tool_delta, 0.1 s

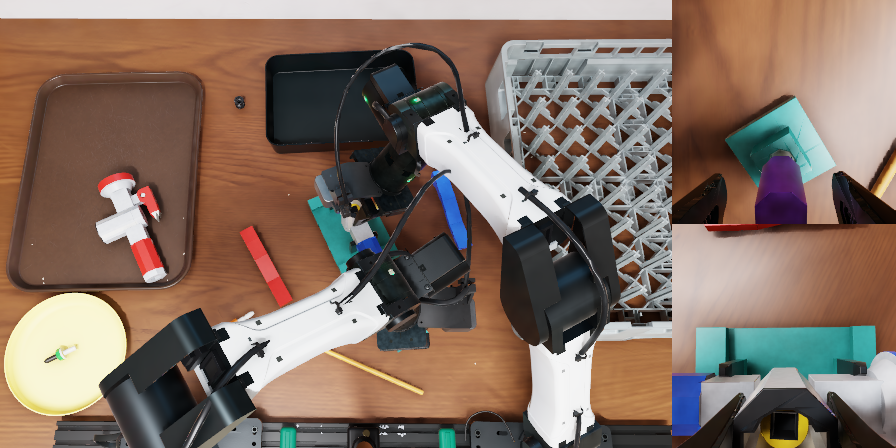R 25 800 308, -45 87 -20, -41 0 91, 36. L 103 828 143, 26 97 0, 2 0 -100, 49. Camera 898, 0 94 34, 100 0 0

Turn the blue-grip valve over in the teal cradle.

R511508485497500498464 L500500500500500500501
